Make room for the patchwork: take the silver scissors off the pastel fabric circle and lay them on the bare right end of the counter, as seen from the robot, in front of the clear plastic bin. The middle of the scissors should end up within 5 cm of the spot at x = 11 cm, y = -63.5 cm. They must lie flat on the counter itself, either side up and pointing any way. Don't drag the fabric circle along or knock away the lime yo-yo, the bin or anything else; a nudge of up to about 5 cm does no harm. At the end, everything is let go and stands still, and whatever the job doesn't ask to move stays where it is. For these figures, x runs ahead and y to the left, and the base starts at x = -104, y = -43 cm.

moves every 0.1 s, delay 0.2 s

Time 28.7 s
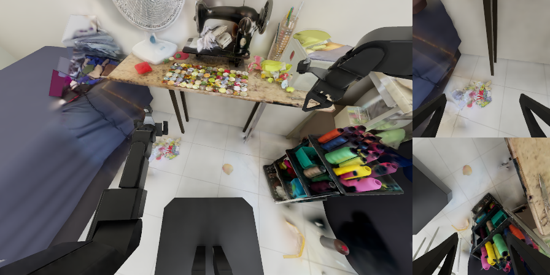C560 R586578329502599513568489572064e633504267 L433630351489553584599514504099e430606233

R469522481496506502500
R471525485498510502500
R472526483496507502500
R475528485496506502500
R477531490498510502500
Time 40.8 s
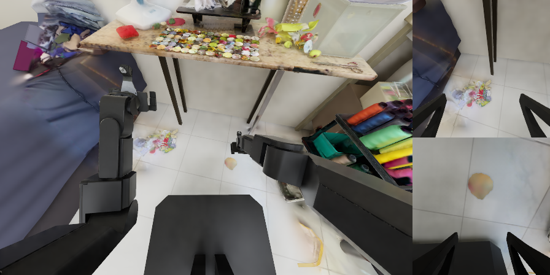C559 R559692335502600504600498500065e565580290 L440585350488554584599514504099e433601243

R503511501499503500500 L500504499
R500510502 L500503500
R498510502 L500502500e499508510
R498511501 Le500508508
R495512500e497513499
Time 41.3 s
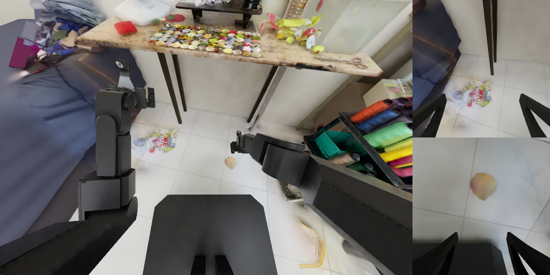C559 R554692337501600503600499500065e560580291 L435582351489554584599514504099e427601247

R500512499 L500503500
R500511499 L500503500
R496510500
R496510500 Le500508507
R496510500
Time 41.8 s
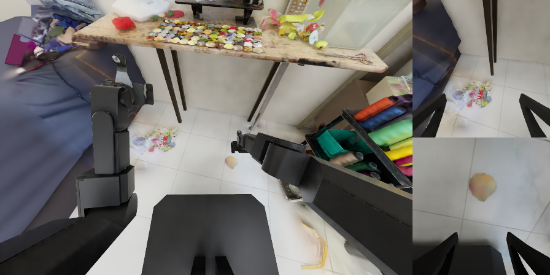C559 R556694342501600503600499502065e563582296 L436581355488554584599514505099e429602253

R494508502
R498509501
R499509501 Le499506511
R499509501 Le499507510
R498512500e495511500
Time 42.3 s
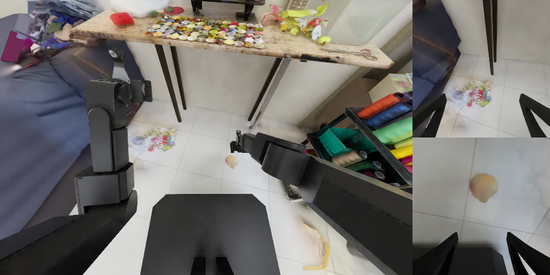C559 R554696336501600503600499501065e561585290 L435580349488554583599514505099e427604249

R503512497498503497500e497512499 L501503499e500509506
R495509502
R500512500 L501502500
R501512500 L500505499e499508512
R501512500 L500503500e499509511
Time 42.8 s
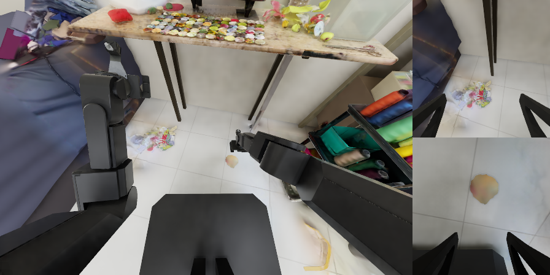C559 R556692334501600503600499500065e563581287 L438572348489553584599514503099e428599250

R498515500e496513500 L500503500
R497519494e486513501 L501506500
R497517493497502500500 L501506499
R499513498 L501503500
R501514500
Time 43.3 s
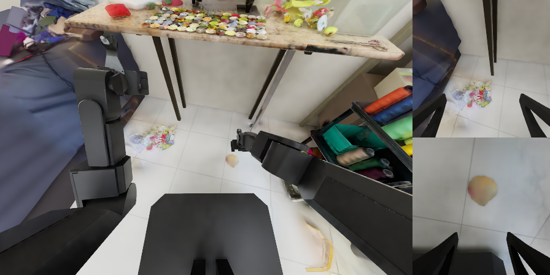C560 R553692336501600503600499501065e562582289 L434571347488554583599514505099e425600252

R501511503 L501503499
R501511502e493510503 L501504499
R501512502e494511502 L501504500e499507512
R500513499 L501504500e499507511
R497514498 L501502500e500508510
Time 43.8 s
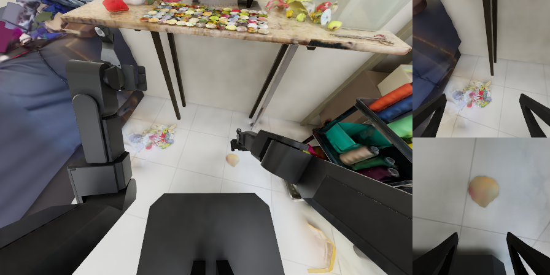C560 R549690336500600502600500500065e556580288 L429565349489553584599514503099e419597256

R494515499e495513500 L501503500
R499515497e491511502 L502505499
R503515494498502498500 L501505499
R500512499 L501503500e500507511
R497511500 Le500507510
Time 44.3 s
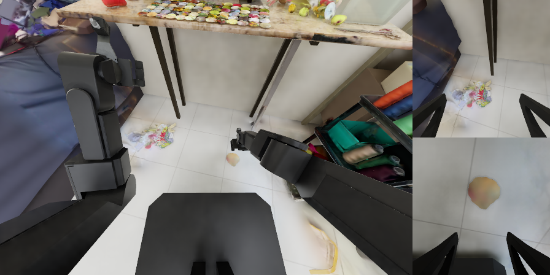C559 R553688339500600502600500500065e560578292 L433559352489554584599514503099e422594262

R493513501501498503500e496512501
R498515498e491511502 L501505499
R504515495498501498500 L501504499
R499511500 Le499507510
R498511500
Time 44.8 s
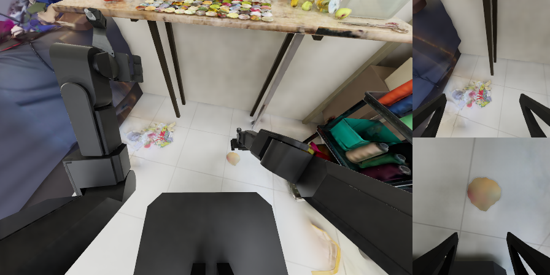C559 R553691339500600502600500501065e561581291 L433559349488554584599514505099e423595262

R494512500e495511501 L501503499
R499516496501500501500e481506503 L501505499
R503513493 L501504499
R501506496
hold
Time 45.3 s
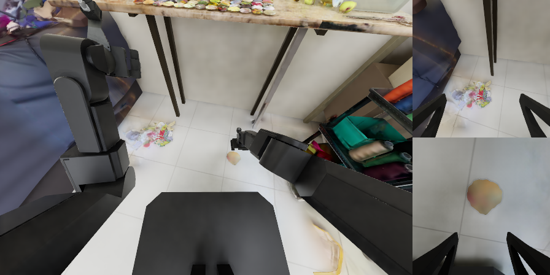C559 R558690335500600503600500500065e565580287 L439555346489553584599514504099e428593261

hold
hold
hold
hold
R498501500
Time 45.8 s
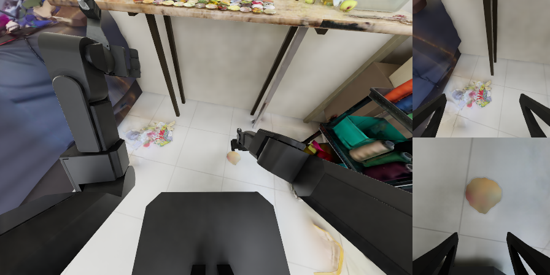C559 R559691334501600502600499500065e563580287 L439554346489553584599514504099e428593261

R497501500
R497501500
R498501500
hold
hold
hold
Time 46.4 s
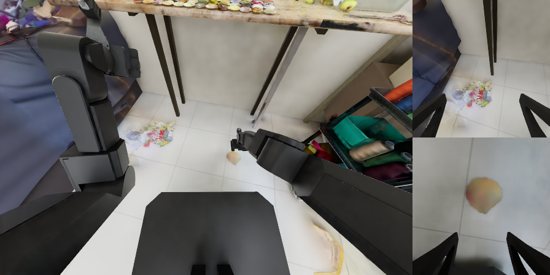C559 R558691334501600502600499500065e563580287 L439554346489554584599514504099e428593262

B507501500
B512501500
B517501500
B520501500
B521501500
B521501500
B521501500
B521501500
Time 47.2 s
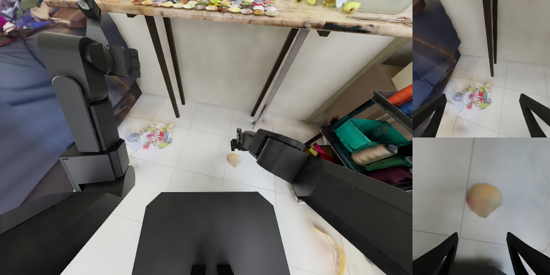C559 R554691340501600502600499500065e559580293 L435555352489554584599514504099e424594267

B521501500
B521501500
B521501500
B521501500
B521501500
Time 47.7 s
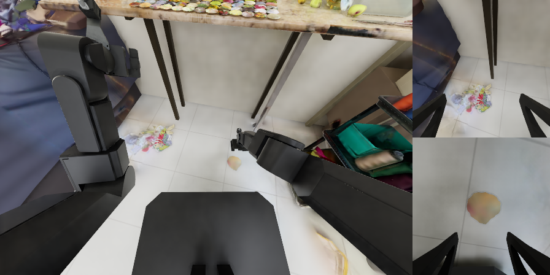C559 R554690341500600502600500500065e559579294 L434553353489554584599514504099e423592268

B521501500
B521501500
B521501500
B516501500
B511501500
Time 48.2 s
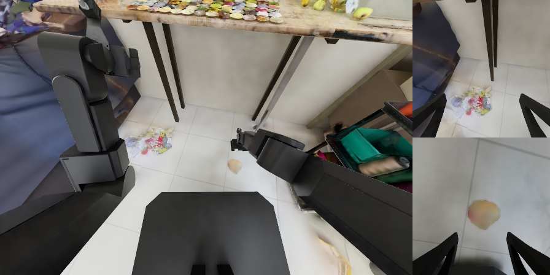C559 R552688343500600502600500500065e557578295 L433552354489554584599514504099e422591269

B506501500
hold
hold
hold
R500505499
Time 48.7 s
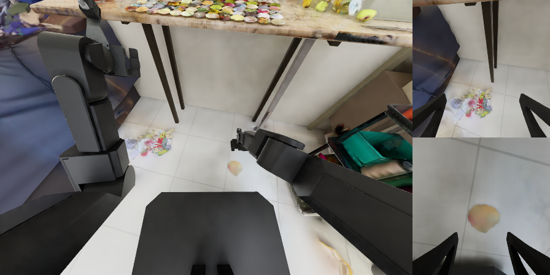C559 R551687341500600502600500500065e556576294 L431551353489553584599514504099e420589268

R500508499
R500512498500502499500
R500513498 L501502500
R498514496500502500505 L498502499500500504500e437466506
R499514496500501500505 L502502500
R500515495 L499503498499501504500e477490505
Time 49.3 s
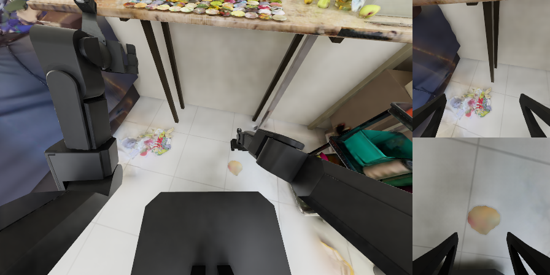C559 R553691339501600503600499497065e558580292 L434552352490554584599512504099e414588268

R500515494499502500500 L504505499
R500515494 L503504500
R500514495 L499503500e463474506
R500513496 L495502499e468479503
R501515493499502500505e505515496 L495502498499499503500
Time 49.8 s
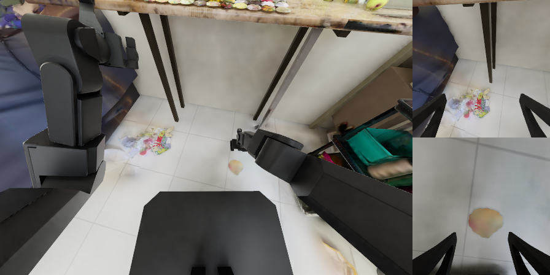C560 R552688335501600503600499496068e556577288 L434545347491553584599512503099e404577265

R500514495499502500505e507516495 L503504499
R495514498 L502504499e482486505
R502517492499502500500 L495501499e472470506
R504518491 L497503499
R502519491 L497504499
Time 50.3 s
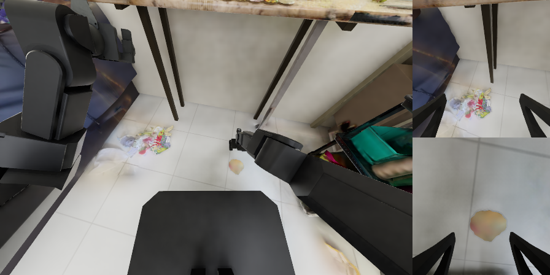C559 R553689340501600503600499494072e559579293 L436543351489553584599513504099e397567271

R503520489499502500505 L500505499
R503519490499502500505 L501503500
R503518491 L501502500e491492505
R503517492499503500500 L497502499e485479504
R503516494500503500500 L494502499
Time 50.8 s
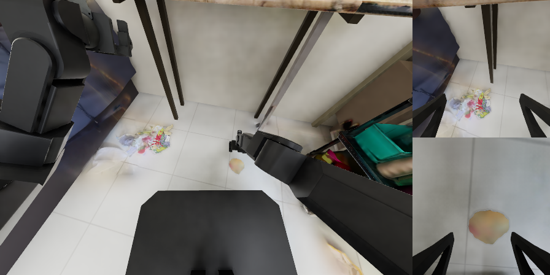C559 R551692336501600502600499490076e556580290 L434539350490553584599513503099e390560272

R503515494 L493502498
R504519488499504500507 L499503499
R504518489499504500507
R503521483498504500505
R502518488499503500500 L497502500
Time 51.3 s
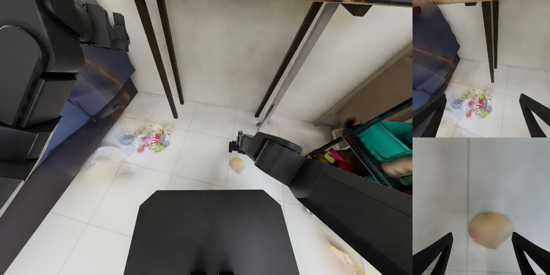C559 R554694334500600503599500485080e559582289 L436537349489553584599514504099e389554272

R502518481498505500508 L499503500
R503519475498509499507
R503516468498509499510
R499511467498506500507e466492506
R500504472496507498500e474491507
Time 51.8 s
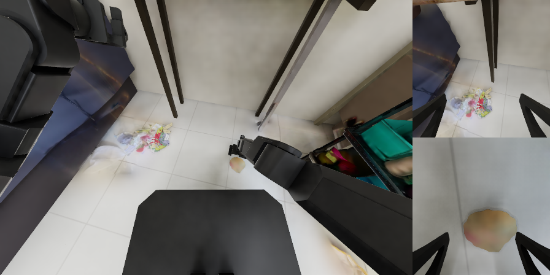C559 R553700328500600504597501475090e555585287 L433537350489553584599514504099e385552273

R506498490498507499500
R510498495500502497506
R506499491499502498506
R502499491
R500498491499502500500
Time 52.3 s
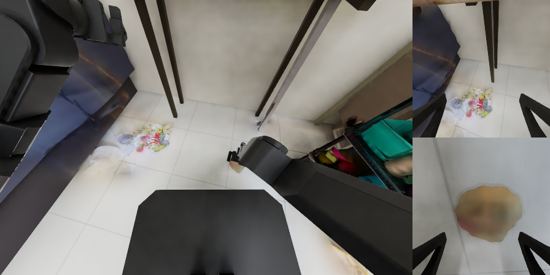C559 R551703319500600501595500468098e546583289 L433537350489553584599514504099e384551273

R498498490
R497499489500502500500
R497500486
R497501486
R497501490
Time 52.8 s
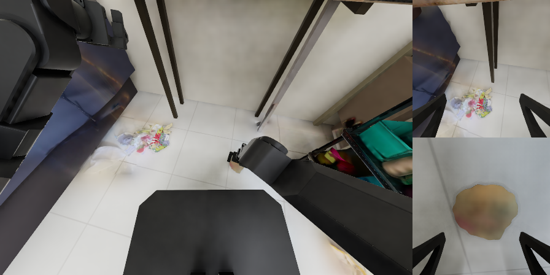C559 R555702317501600503594500465099e549582288 L435537349489553584599514504099e387550272

R498500494
R497501494
R498501494
R498501494
R499501495
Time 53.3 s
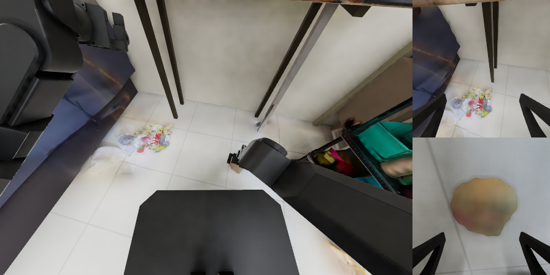C559 R555703316501600502593500464099e549583287 L435538349489553584599514504099e387550272

R500500496
R501500498
hold
hold
hold
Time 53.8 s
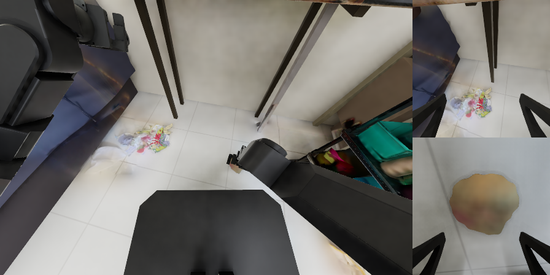C559 R554704314501600501593500464099e548583287 L435538349489553584599514504099e387550272

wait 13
R499501498
R499503496499501500500
R496505495
R497503499
R501503502
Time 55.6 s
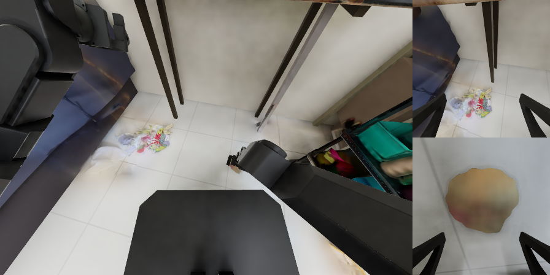C559 R554705312502600500593498464099e549584286 L435538349489553584599514504099e387550272

R502504504
R501505504
R500505504
R497504506
R495502509503498503500
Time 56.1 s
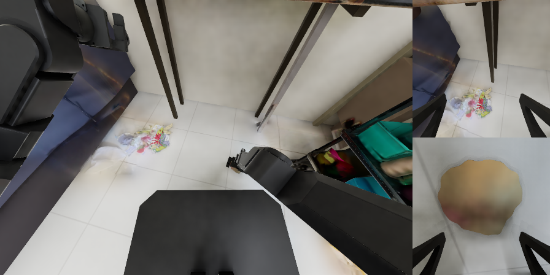C559 R554708310502600498593497463099e554588282 L435538349489553584599514504099e387550272

R496501509 L501498500
R497503508
R502505503
R503505503
R503504503
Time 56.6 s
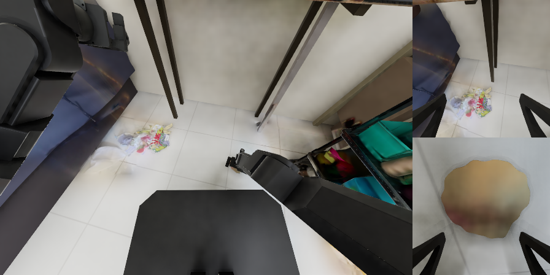C559 R552709311500600500593500463099e559591278 L435538349489554584599514504099e387550272

R503504503
R503504503
R503505503
R503505502
R502505502
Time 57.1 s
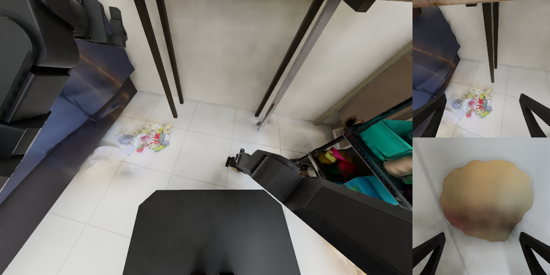C559 R550711312500600500593500463099e556593278 L433537350489553584599514504099e384551273

R500505501
R499505501
R499505501 L497502500
R499505501 L498502500
R499505501
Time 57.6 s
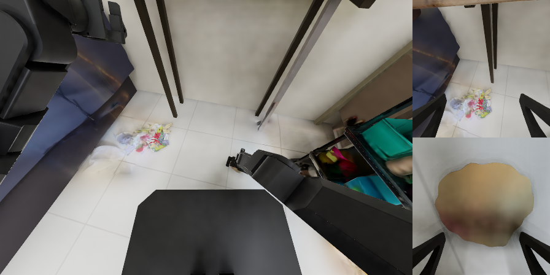C559 R550710312500600500593500463099e557593278 L433536350489553584599514504099e384549274

R499505500
R500500500
hold
R498502499
R499501497
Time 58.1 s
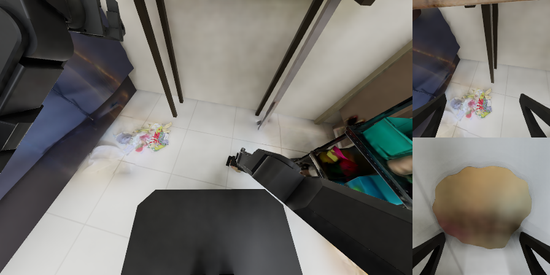C560 R556705315501600500593499463099e563588281 L438530352489553584599514504099e389542276

R497501500e488494508
R497500502e479489515
R502501500500492497500e479494509
R503501501500493497500e485499500
R500500502e490502495
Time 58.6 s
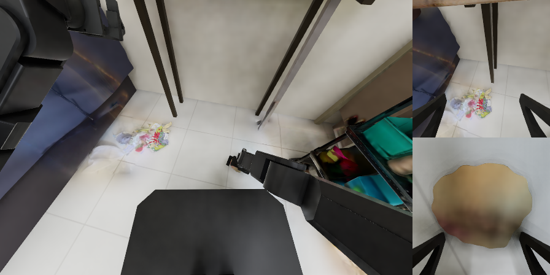C560 R556705314499600500592501460099e566588281 L438529352489553584599514504099e389542276

R499500503e493503494
R498500503e493503494
R497501502e492503494
Re493503494
Re493503494
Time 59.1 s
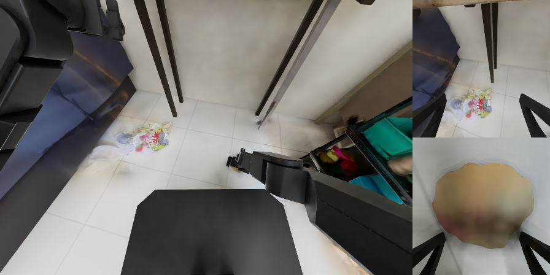C560 R556705314500600500594500465099e564587282 L438529352489553584599514504099e389542276

Re493503494
R498501500e493503494
R498501500e493503494
Re494503494
Re494504494
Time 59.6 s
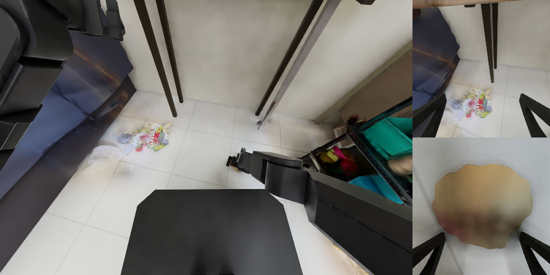C560 R556705315500600500593500464099e565587282 L438529352489553584599514504099e389542276

Re494504494
R499497501
R500493500
R496492499501504501500
R497493499501510501500
R491496499500507503500
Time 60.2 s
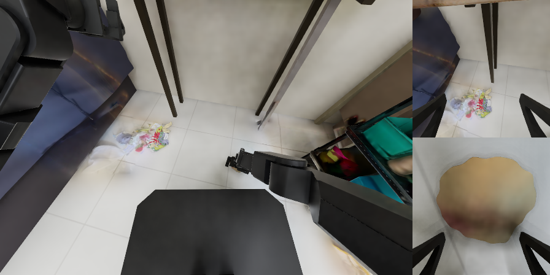C560 R556703314502600500593498462099e568587282 L438529352489553584599514504099e389542276

R491499501500502503500
hold
R502501500
R503501500
hold
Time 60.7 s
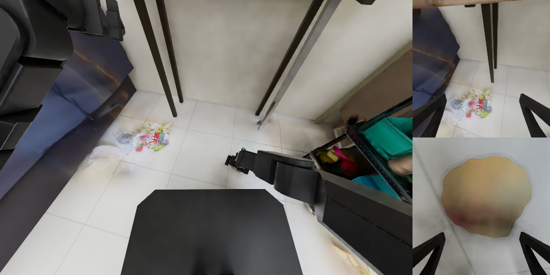C560 R554702314501600500590499456099e572587282 L438529352489553584599514504099e389542276

hold
R502501500
R502501500
R502501500
hold
Re506509488
Re507518476
R492504493499504503500e502523468
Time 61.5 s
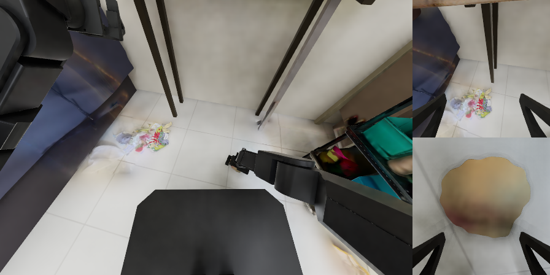C560 R555701315502600501590499457099e572587281 L438529352489553584599514504099e389542276

R489506489498503503500e495524466
R484504490497504504500e487524466
R490504489496503503500e482524464
R500507484495503502500e480525460
R504510477494503501500e483523463
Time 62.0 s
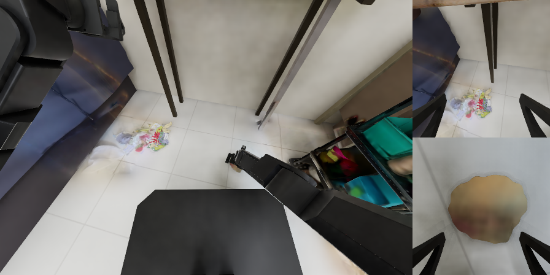C560 R555700319502600505591500458099e573593272 L438529352489553584599514504099e389542276

R503512474493503501500e485520468
R501512473493503501500
R502512473492503501500
R505511474493501500500e492512481
R506510477494501500500e492511481
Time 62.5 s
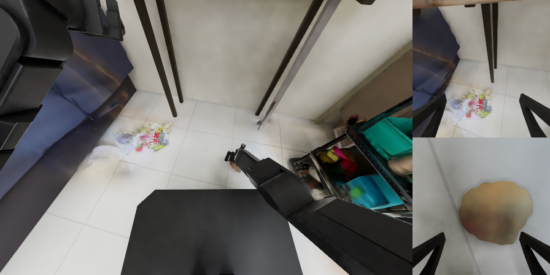C560 R553699320501600507590502457099e570597267 L438529352489553584599514504099e389542276

R501511474493504502500
R503511474492501500500
R503510477493501499500
R503508484496501499500
R501507487497500500500
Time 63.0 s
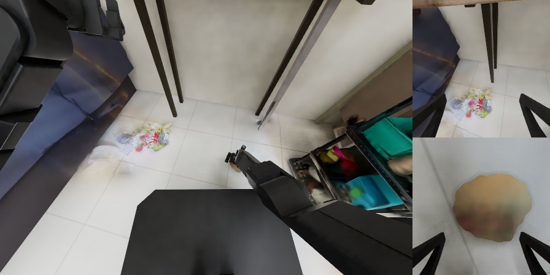C560 R554700318500600504590502456099e569598264 L438529352489553584599514504099e389542276

R503505492
R503502497
hold
hold
hold
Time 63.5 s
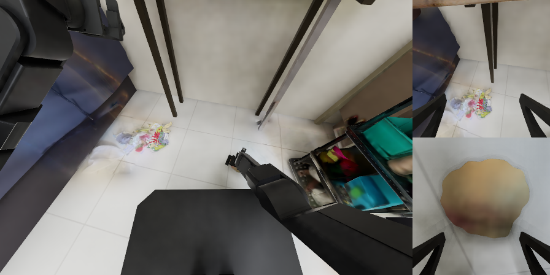C560 R555701314501600501590500456099e569599262 L438529352489553584599514504099e389542276

hold
hold
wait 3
Re489505493
Re477509485
R490503498499506505500e467509485
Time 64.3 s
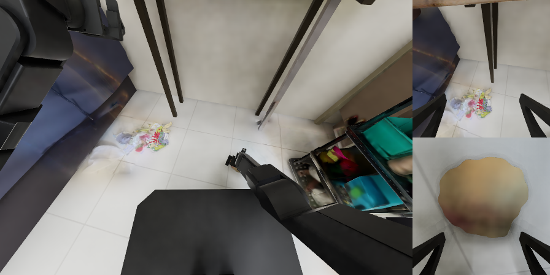C560 R556701314503600501591498458100e568599261 L438529352489553584599514504099e389542276

R488504496499506505500e490503497
R490503497499503504500e488502497
R500502500500493499500e501501501
R488503496498506507500e487503496
R499501501500494498500e498501501
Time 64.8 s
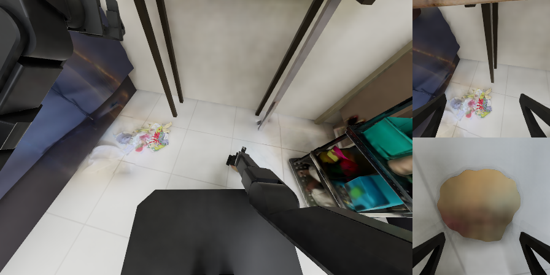C560 R556701315502600502590499455100e562601258 L438529352489553584599514504099e389542276

R490503496499506505500e490502497
R507501501500491494500e502500502
R498502498499505503500e493502498
R509500502500490493500e504500502
R499501500500505502500e495502498
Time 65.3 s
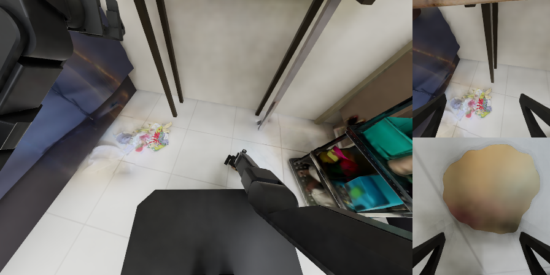C560 R553702314498600500589502454100e562601257 L438529352489553584599514504099e389542276

R510500502501489492500e505500502
R500502498499504501500e494502497
R510501502501490493500e504500502
R499503497499505502500e495502497
R512501500500489491500e505500502
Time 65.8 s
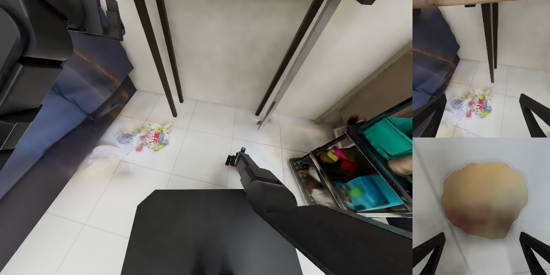C560 R553701314498600501588502453100e561601257 L438529352489553584599514504099e389542276

R498503496499505503500e495502497
R510501501501489492500e505501502
R500502498500505502500e495502497
R511500503501488492500e504500502
R500502497499505501500e495502498
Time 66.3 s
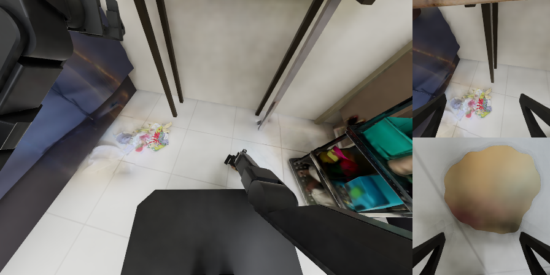C560 R553701314498600501588502453100e561601258 L438529352489553584599514504099e389542276

R510500502500490492500e505500503
R500502498500504502500e495502498
R510501501501490493500e505501502
R501502498499504501500e494502498
R510501501500490493500e504500502
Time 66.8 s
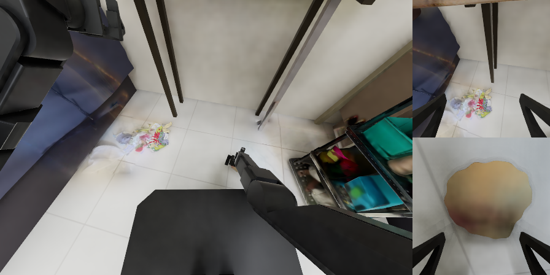C560 R553701314497600501588503453100e561601257 L438529352489553584599514504099e389542276

R498502497499505502500e495502498
R509500502501490493500e505500502
R497502499500505503500e494502498
R511500502500490493500e505500503
R499502497499505502500e495502498
